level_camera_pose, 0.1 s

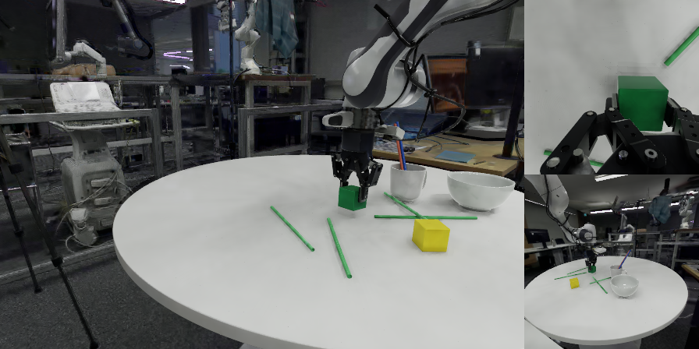R 226 264 775, -3 100 -2, 59 0 -81, 51. Camera 319, 0 26 96, 100 0 0
R556566444497600498559500419051

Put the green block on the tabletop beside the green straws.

R555569446499600500561500421011
